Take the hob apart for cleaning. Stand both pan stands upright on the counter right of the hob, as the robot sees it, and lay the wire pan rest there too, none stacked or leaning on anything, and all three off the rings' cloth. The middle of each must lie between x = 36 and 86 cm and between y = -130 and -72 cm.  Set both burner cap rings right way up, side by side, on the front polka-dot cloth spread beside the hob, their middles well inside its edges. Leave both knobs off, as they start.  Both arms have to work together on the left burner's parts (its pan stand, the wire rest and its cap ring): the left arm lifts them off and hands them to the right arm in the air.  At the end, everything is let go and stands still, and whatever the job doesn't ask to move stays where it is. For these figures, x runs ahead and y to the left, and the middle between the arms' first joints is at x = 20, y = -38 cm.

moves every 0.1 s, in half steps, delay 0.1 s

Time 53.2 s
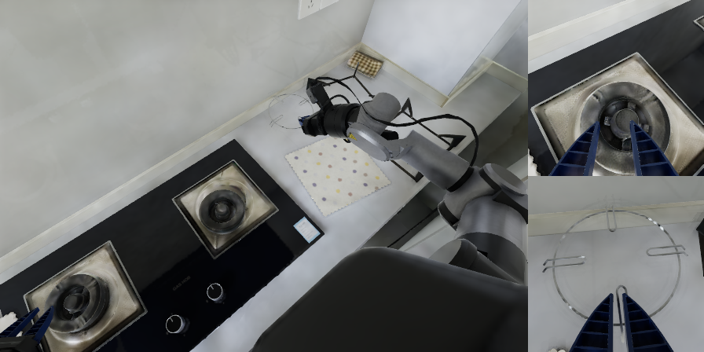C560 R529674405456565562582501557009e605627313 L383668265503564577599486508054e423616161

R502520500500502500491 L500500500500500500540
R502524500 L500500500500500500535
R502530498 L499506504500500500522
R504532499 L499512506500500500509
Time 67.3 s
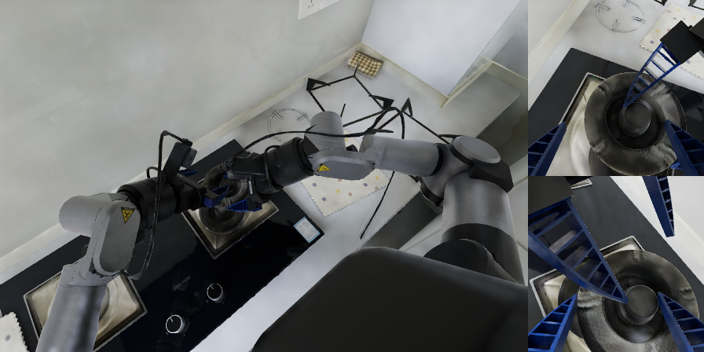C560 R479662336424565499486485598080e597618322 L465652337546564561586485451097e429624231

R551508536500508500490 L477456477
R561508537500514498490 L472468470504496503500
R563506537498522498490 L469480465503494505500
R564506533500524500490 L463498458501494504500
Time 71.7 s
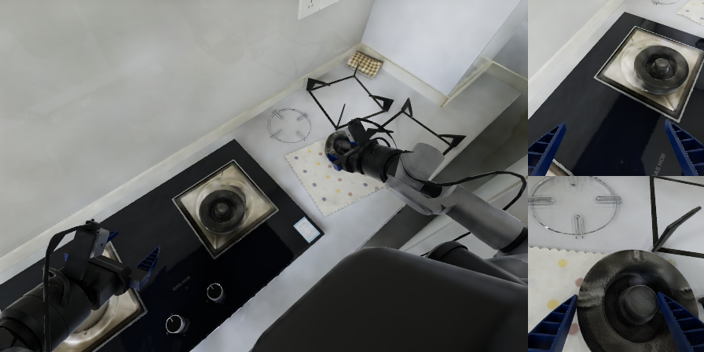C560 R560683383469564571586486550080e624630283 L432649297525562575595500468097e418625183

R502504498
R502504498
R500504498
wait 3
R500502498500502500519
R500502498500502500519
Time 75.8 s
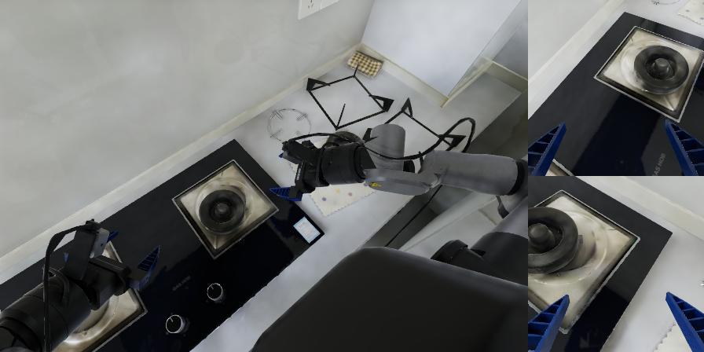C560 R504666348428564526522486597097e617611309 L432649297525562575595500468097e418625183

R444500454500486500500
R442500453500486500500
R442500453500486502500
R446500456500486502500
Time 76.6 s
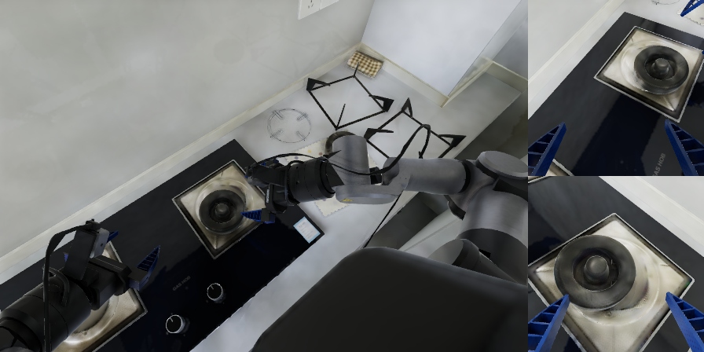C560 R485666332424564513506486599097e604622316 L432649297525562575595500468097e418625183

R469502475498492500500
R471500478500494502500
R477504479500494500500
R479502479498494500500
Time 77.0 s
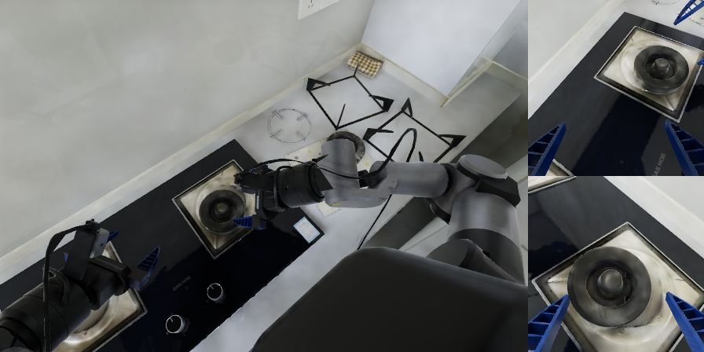C560 R480667328424564510501486599097e599626318 L432649297525562575595500468097e418625183

R488502488
R489502490500498500500
R490504488500496500500
R490502488
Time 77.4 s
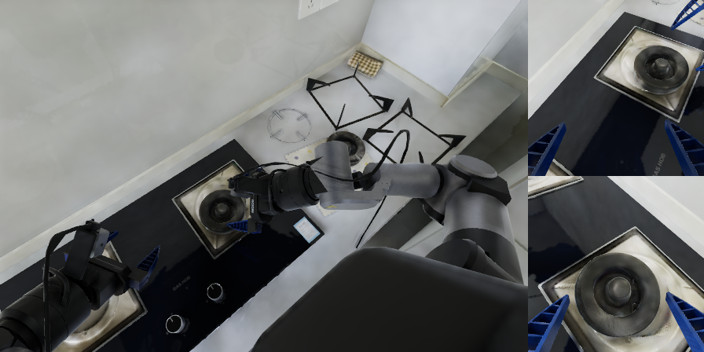C560 R477667326423564508499486599097e596628318 L432649297525562575595500468097e418625183

R491502491
R489502490498498500500
R491502491
R493504491500498500500
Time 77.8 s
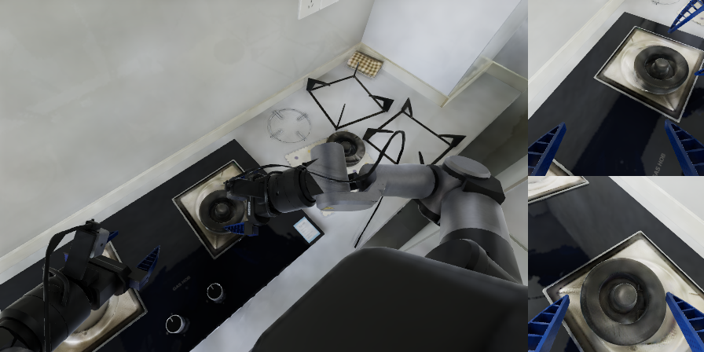C560 R475667325423564507498486599097e595629319 L432649297525562575595500468097e418625183

R491504491500496500500
R495502491
hold
hold
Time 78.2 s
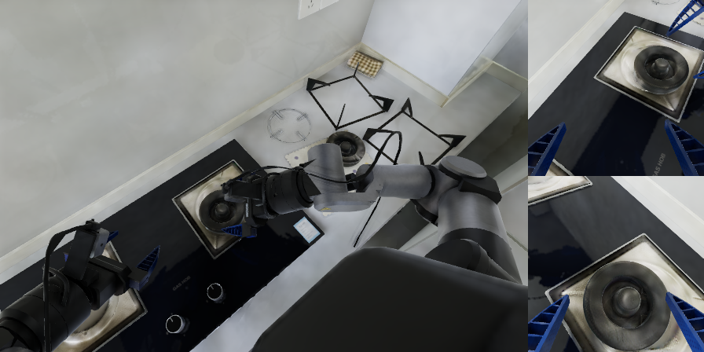C560 R475667324423564506497486599097e594629319 L432649297525562575595500468097e418625183

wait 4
R498508500
R496516499
R494524501
R494528499
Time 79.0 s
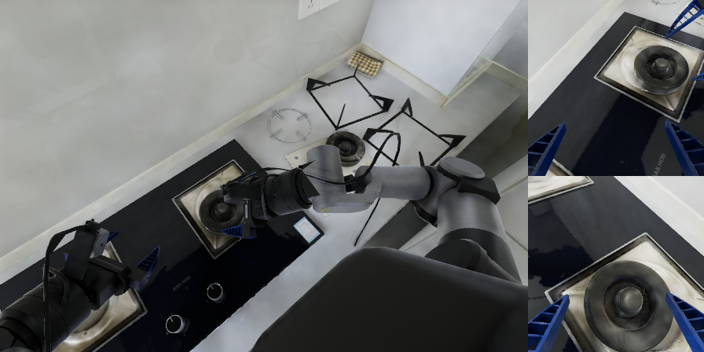C560 R474670324423564506496486599097e593631318 L432649297525562575595500468097e418625183

R494530499
R492530499
R492528501
R494526501
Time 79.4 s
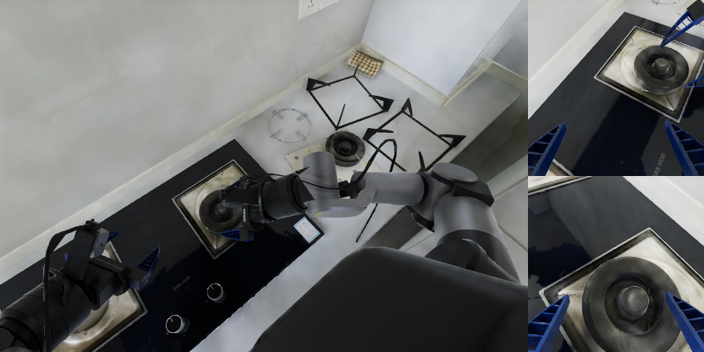C560 R472675324423564506496486599097e592633317 L432649297525562575595500468097e418625183

R498516500
R498514500
R496514499
R496512499
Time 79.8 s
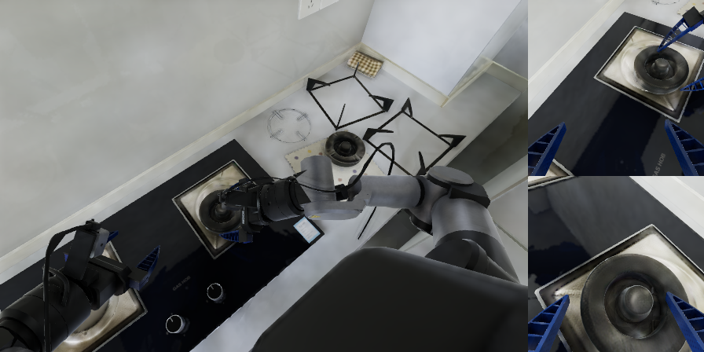C560 R472678324423564506496487599097e591635316 L432649297525562575595500468097e418625183

R496512499
R496512501
R498510502
R498510502
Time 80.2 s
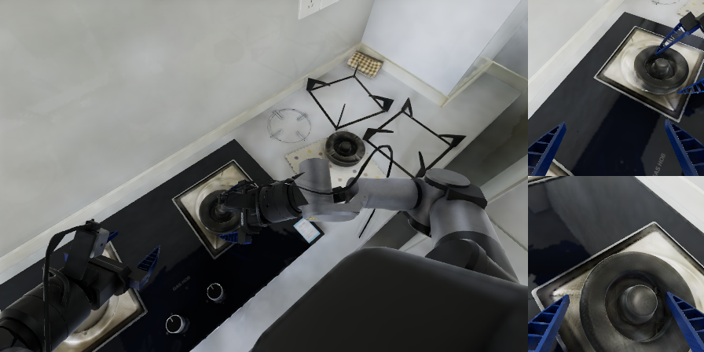C560 R471680324423564506496487599097e591636315 L432649297525562575595500468097e418625183

R496512499
R498508500
hold
hold
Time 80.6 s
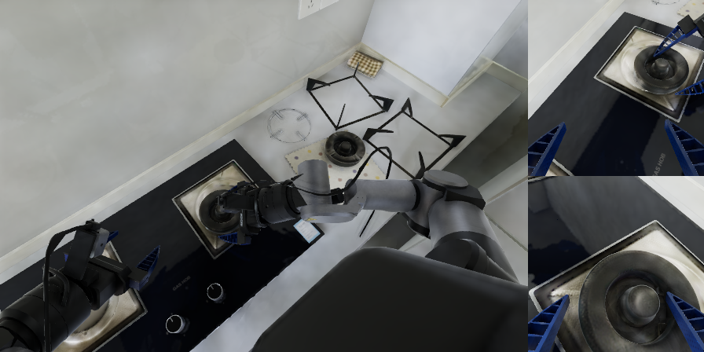C560 R471681324423564506496486599097e590637315 L432649297525562575595500468097e418625183

hold
R500502500500502500460
R500502500500502498460
R501504496498500498460
R502504498500500498460
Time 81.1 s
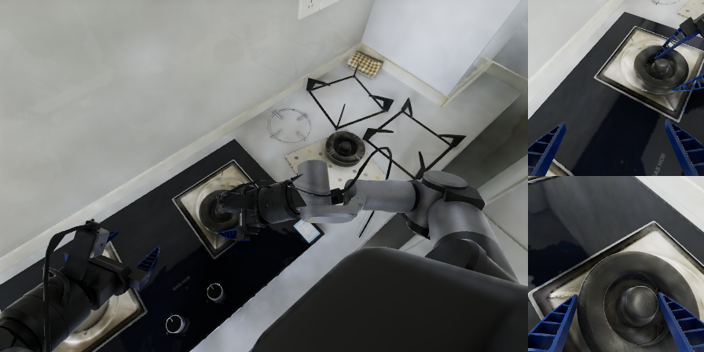C560 R470681324423564506497486599080e590637315 L432649297525562575595500468097e418625183

R502504500500500500460
R502504500500500500460
R502498500
R504494501
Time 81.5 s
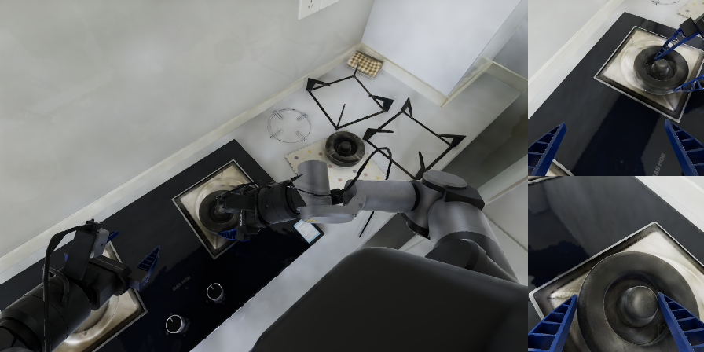C560 R470681324423563506497486599080e590637315 L432649297525562575595500468097e418625183

R502484500
R500474502
R499460506
R497446508
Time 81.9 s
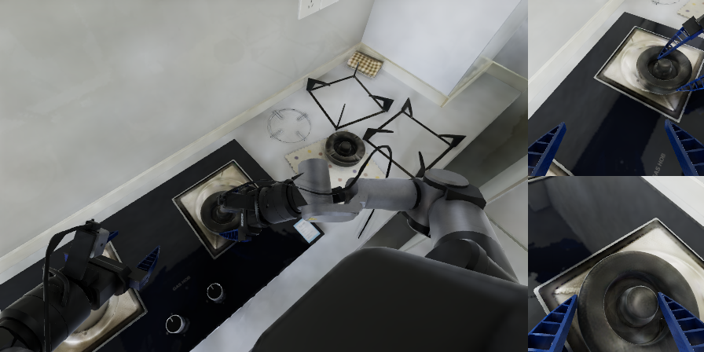C560 R472678323424565506497488599080e591635316 L432649297525562575595500468097e418625183

R514444516
R531446523
R550464533
R556478534
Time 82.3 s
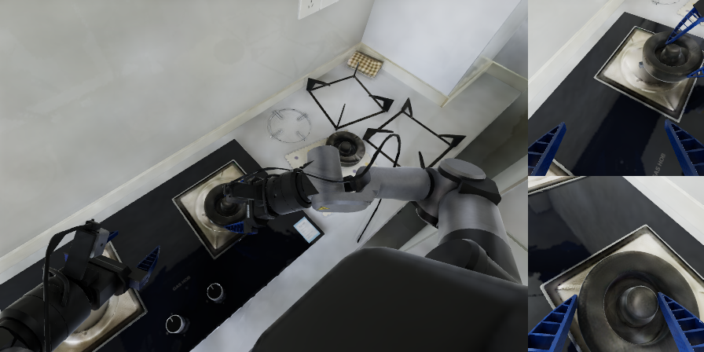C560 R480670327424564505496488599080e599626317 L432649297525562575595500468097e418625183

R562486535
R562486533502502500490
R562486531
R563488529e552448475
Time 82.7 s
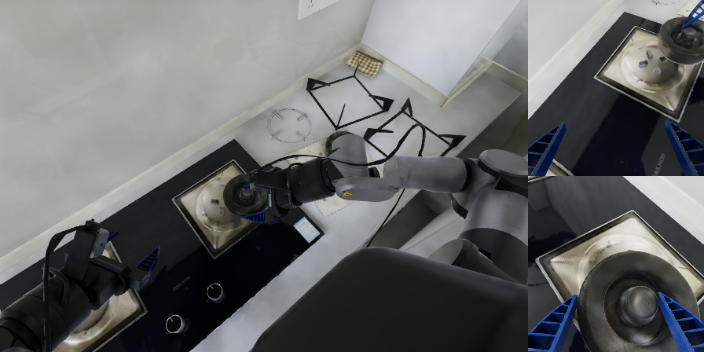C560 R493669333424564505497488599080e610615314 L432649297525562575595500468097e418625183

R565490529e548446473
R565490529502504500490
R566490530
R565492525
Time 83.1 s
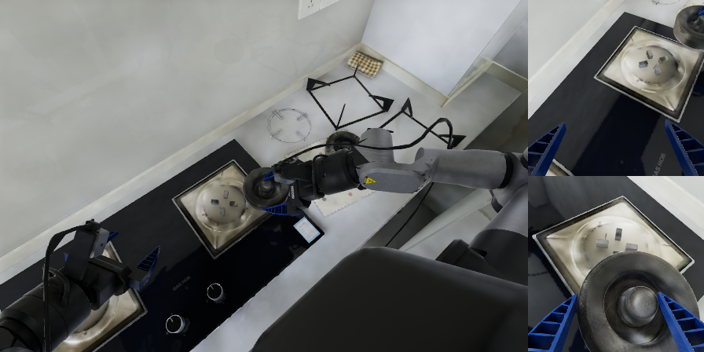C560 R504668336424564506497488599080e618607309 L432649297525562575595500468097e418625183

R567494526
R567492526
R567492524502504502490
R565492523502506502490
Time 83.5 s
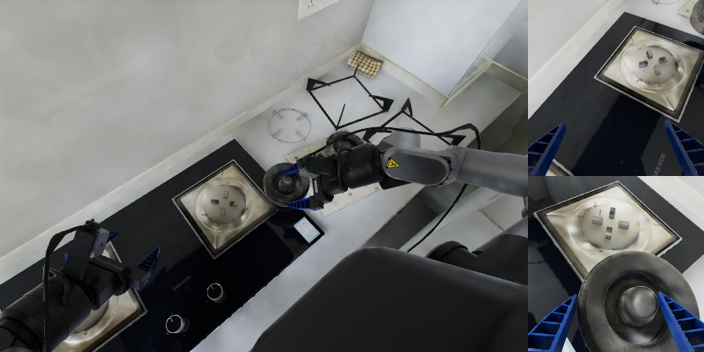C560 R520668340424565507498487599080e626605299 L432649297525562575595500468097e418625183

R566492521
R566490521
R566490521
R566492519
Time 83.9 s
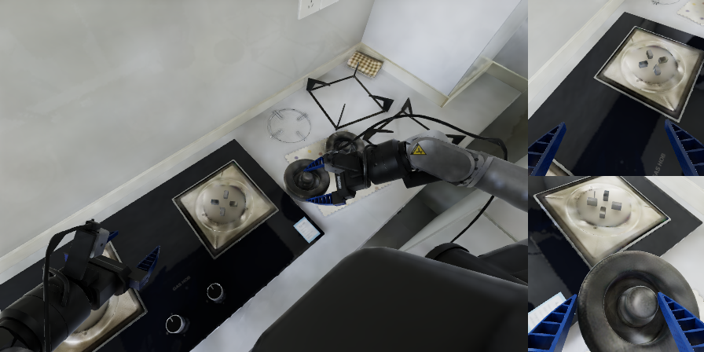C560 R532667343424565507498487599080e629608290 L432649297525562575595500468097e418625183

R564492517
R562492517
R555502514
R547512513
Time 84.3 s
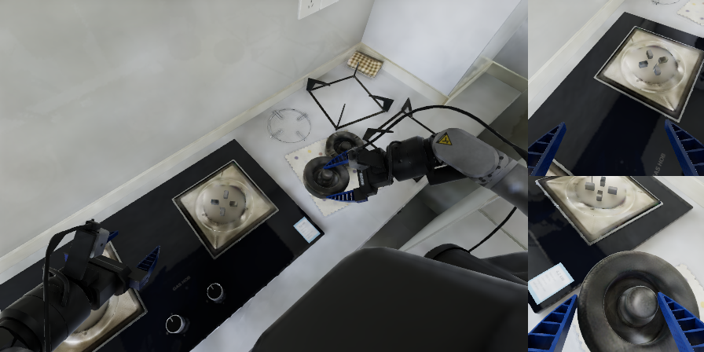C560 R545668345424565507498487599080e631611284 L432649297525562575595500468097e418625183

R531520508
R521526509502504502490
R509528505
R503526505
